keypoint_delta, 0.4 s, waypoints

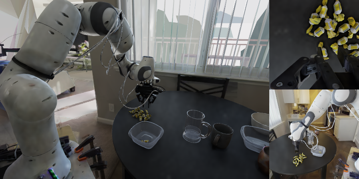R 79 512 888, -1 100 4, -98 -1 21, 34. Camera 584, 0 40 92, 100 0 0

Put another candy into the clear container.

R508525559507500506496501473
